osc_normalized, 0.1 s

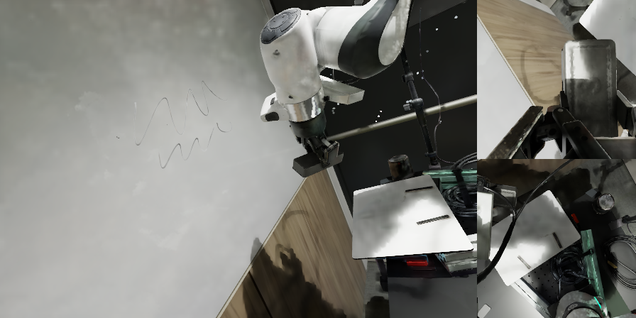R 420 45 242, 23 -48 -84, -66 56 -50, 49. Camera 218 609 435, 60 -78 -18, -76 -49 -42

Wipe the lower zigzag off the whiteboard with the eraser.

[0.107, -0.012, 0.089, -0.066, -0.138, 0.064, 0.81]
